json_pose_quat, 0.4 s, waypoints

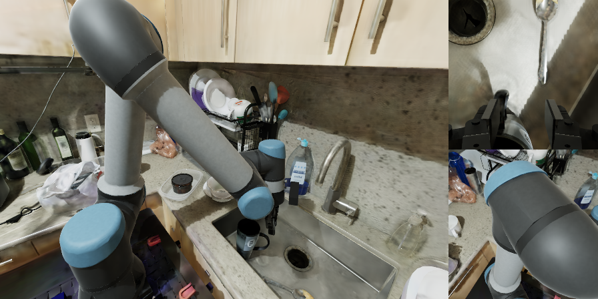R 455 -179 78, 4 -15 -99, -91 -42 2, 36. Camera 3 -397 579, 63 66 -42, 73 -68 3
{"arm": {"position": [0.455, -0.179, 0.078], "rotation": [0.050, 0.842, -0.534, 0.056], "gripper": 0.036}}

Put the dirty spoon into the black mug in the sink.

{"arm": {"position": [0.438, -0.241, -0.086], "rotation": [0.001, 0.842, -0.540, 0.001]}}
